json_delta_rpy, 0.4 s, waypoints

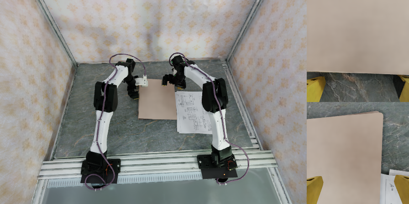R 472 -109 54, 20 25 -95, -8 -96 -27, 93. L 471 119 18, 0 -30 -95, -100 -1 0, 93. Camera -185 46 914, 53 -3 -85, -5 -100 1

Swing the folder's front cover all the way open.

{"right": {"position": {"x": 55.0, "y": -18.9, "z": -11.9}, "rotation": {"roll": 4.1, "pitch": -3.7, "yaw": 1.1}}, "left": {"position": {"x": -2.2, "y": -0.9, "z": -2.4}, "rotation": {"roll": -0.2, "pitch": 0.6, "yaw": -0.1}}}
